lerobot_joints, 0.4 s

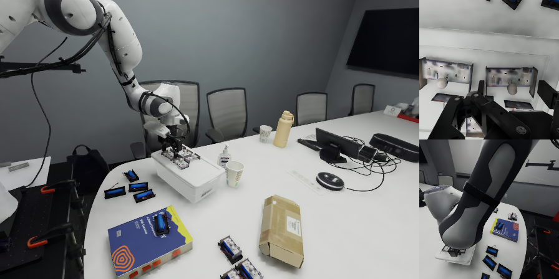R joints 16 44 4 -106 -8 151 2, 588 221 136, 0 0 -100, -38 92 0, 79. Camera 293 -611 664, 47 76 -45, 87 -49 8
{"j1.pos": 15.5, "j2.pos": 44.4, "j3.pos": 4.3, "j4.pos": -106.0, "j5.pos": -7.9, "j6.pos": 150.7, "j7.pos": 1.9, "grip.pos": 90}

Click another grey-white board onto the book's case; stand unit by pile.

{"j1.pos": 15.4, "j2.pos": 43.7, "j3.pos": 4.4, "j4.pos": -106.4, "j5.pos": -8.0, "j6.pos": 150.3, "j7.pos": 2.0, "grip.pos": 34}
